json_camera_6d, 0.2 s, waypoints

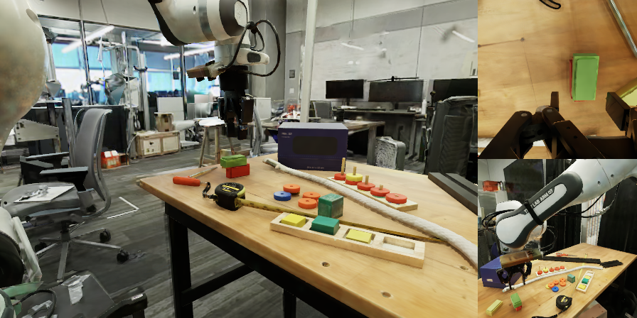R -7 -62 779, 4 97 22, -50 -18 84, 49. Camera 220, -1 -98 -21
{"arm": {"position": [-0.007, -0.062, 0.779], "rotation": [-0.862, 0.143, -0.485, -0.505, -0.177, 0.845], "gripper": 0.049}}

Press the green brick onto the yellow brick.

{"arm": {"position": [-0.014, -0.056, 0.792], "rotation": [-0.851, 0.118, -0.512, -0.525, -0.175, 0.833], "gripper": 0.049}}
